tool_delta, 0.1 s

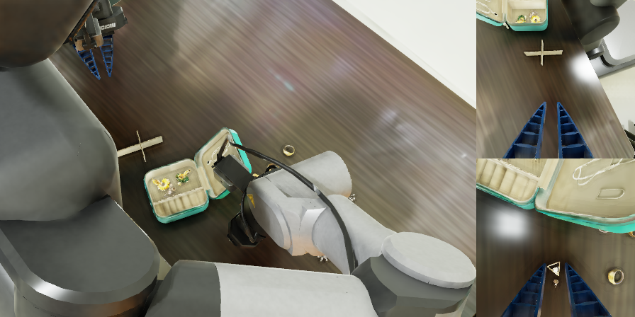R 26 943 350, -19 96 20, 71 0 71, 25. L -240 852 609, 16 86 -48, -95 0 -32, 15. Camera 955, 0 89 45, 100 0 0

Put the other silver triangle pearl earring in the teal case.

R501498501500500500489 L500500500500500500501
